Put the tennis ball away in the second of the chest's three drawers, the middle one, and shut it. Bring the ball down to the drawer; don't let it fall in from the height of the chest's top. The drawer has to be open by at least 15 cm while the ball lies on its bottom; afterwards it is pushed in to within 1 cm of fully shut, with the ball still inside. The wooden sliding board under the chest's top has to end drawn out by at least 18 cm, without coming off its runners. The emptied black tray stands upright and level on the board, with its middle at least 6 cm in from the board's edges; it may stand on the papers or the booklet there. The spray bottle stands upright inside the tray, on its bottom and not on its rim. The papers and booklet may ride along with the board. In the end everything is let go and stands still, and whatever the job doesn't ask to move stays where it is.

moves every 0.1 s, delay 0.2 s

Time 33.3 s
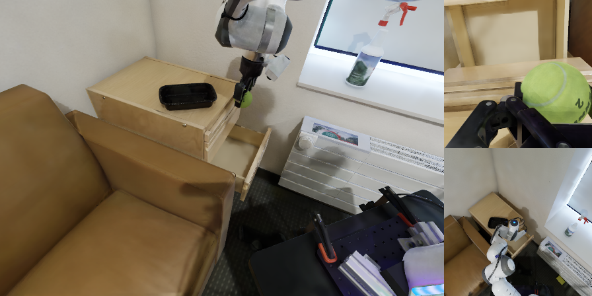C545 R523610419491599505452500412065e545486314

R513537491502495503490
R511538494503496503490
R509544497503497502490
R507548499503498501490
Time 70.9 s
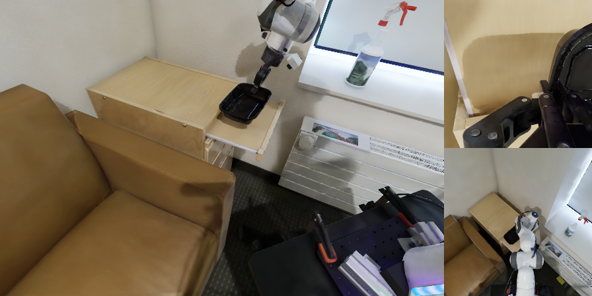C545 R538613445470595490459478411010e580497346

R495539507502496503490
R494529511503497503490
R494519513504498503490
R495511513504498503490
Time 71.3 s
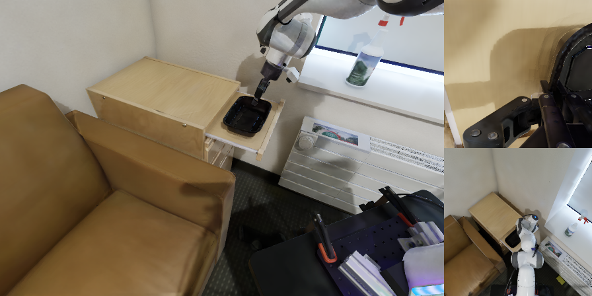C545 R539626442470595487464476410010e581504349

R496508512504499503490
R496505511503499503530
R496505510503499503530
R497505509503499503528
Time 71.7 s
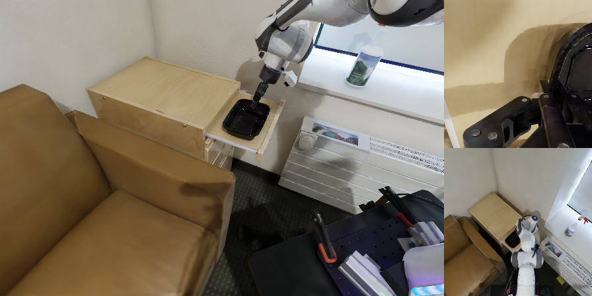C545 R538629443470595487464477410011e580507349

R497504509503499503520
R497503509503499503511
R496502509503499503500
R497502508502499502500
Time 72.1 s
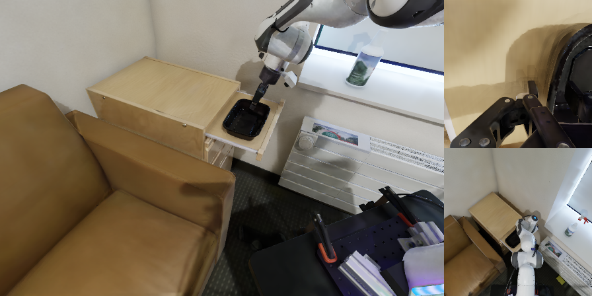C545 R538629443470595488464477410039e581508350

R498502506
R498502503
R498501501
hold
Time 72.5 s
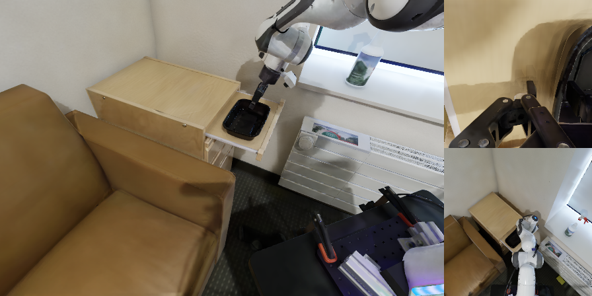C545 R538630445469594489465478409040e581509350

hold
hold
R506481501
R512464502
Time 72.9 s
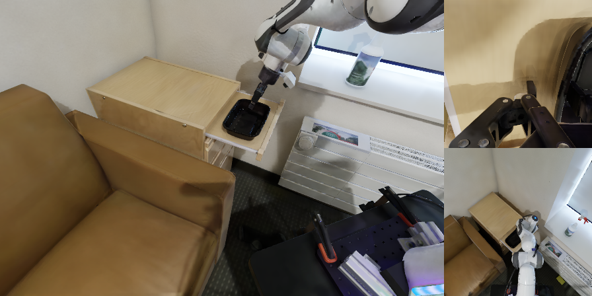C545 R537630446469594489466478409040e581510350

R518447503
R523436501
R521449494
R516468488497499499500
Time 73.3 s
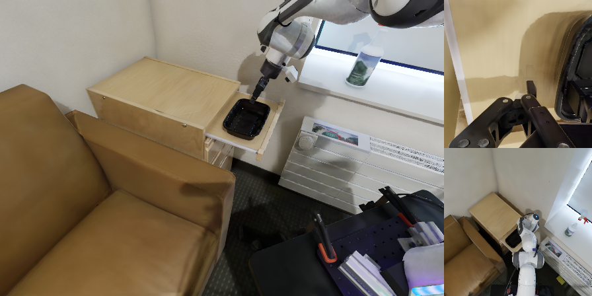C545 R539623450467594492465480408040e582507350

R511487483497499498500
R508498482497499498500
R507500482497499498500
R506498485497499498500
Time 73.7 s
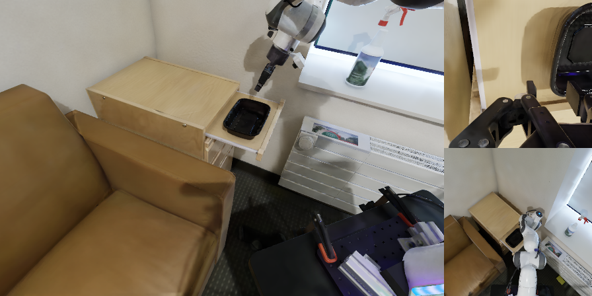C545 R542613452466594492465480408040e585501349

R505496487498499498500
R504496490
R504499492
R503501495
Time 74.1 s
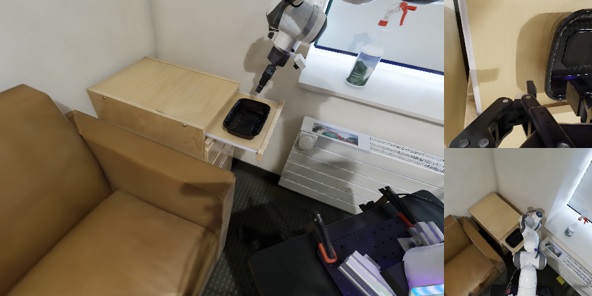C545 R543612449467594491466479409040e585499349

R502502497
R501503500
R500502501
R500501502
